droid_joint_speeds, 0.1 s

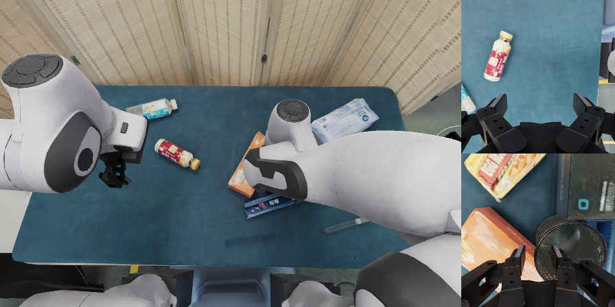R joints 15 4 2 -149 -1 153 45, 421 -130 84, -1 0 -100, -96 -29 1, 34. L joints -1 -41 0 -153 1 112 46, 329 246 304, 0 2 -100, -100 4 0, 85. Camera 124 -16 867, 39 3 -92, 4 -100 -2

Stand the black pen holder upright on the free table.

[0.00, 0.00, 0.00, 0.00, 0.00, 0.00, 0.00, 0.60, 0.00, 0.00, 0.00, 0.00, 0.00, 0.00, 0.00, 0.00]
